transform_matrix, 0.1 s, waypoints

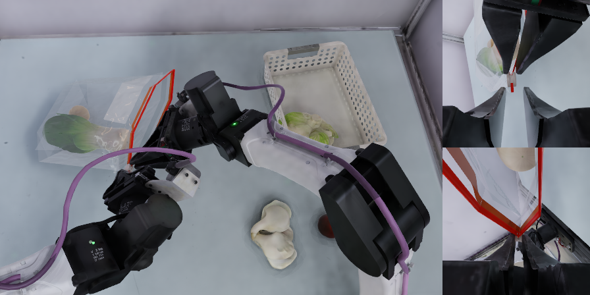R 303 118 159, 2 89 -45, -30 -42 -85, 9. L 269 135 156, 92 5 -38, -27 -60 -75, 20. Camera -8 -25 809, 45 -2 -89, -4 -100 0
right matrix: 0.952 -0.305 0.018 0.303 -0.152 -0.421 0.894 0.118 -0.265 -0.854 -0.447 0.159; gripper: 0.009
left matrix: 0.270 -0.274 0.923 0.269 -0.797 -0.602 0.055 0.135 0.541 -0.750 -0.381 0.156; gripper: 0.020

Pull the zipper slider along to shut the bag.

right matrix: 0.951 -0.308 0.017 0.303 -0.152 -0.420 0.895 0.118 -0.269 -0.853 -0.447 0.159; gripper: 0.000
left matrix: 0.277 -0.273 0.921 0.269 -0.799 -0.598 0.063 0.136 0.533 -0.754 -0.384 0.156; gripper: 0.015
